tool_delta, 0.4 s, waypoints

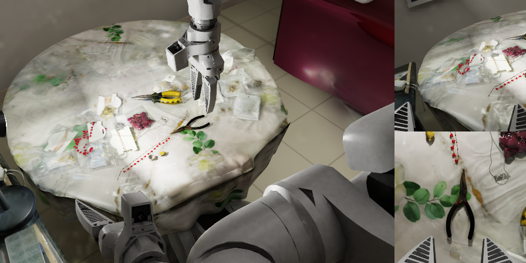R 15 690 797, 0 100 0, -52 0 85, 56. L -183 670 459, -44 39 81, 89 26 36, 119. Camera 772, 0 71 70, 100 0 0

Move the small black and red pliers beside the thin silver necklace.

R502498497500501501501 L500500500500500500499
